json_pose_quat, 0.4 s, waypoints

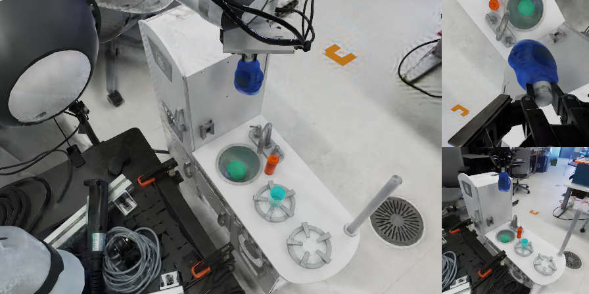R 608 205 478, 10 15 -98, -85 52 -1, 23. Camera 225 -308 1113, 27 45 -86, 86 -51 0
{"arm": {"position": [0.608, 0.205, 0.478], "rotation": [0.083, -0.487, 0.868, 0.040], "gripper": 0.023}}

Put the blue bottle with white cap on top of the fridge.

{"arm": {"position": [0.631, 0.266, 0.512], "rotation": [0.074, -0.494, 0.865, 0.044], "gripper": 0.000}}
